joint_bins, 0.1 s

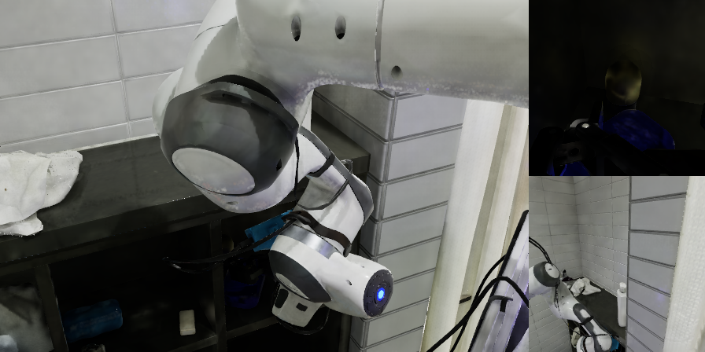R joints 10 92 -30 -101 -163 114 35, 529 -323 62, 85 -37 -37, -40 -92 0, 88. Camera 73 412 738, 43 -75 -51, -87 -50 0

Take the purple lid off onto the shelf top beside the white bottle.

129 130 127 131 129 129 129 255
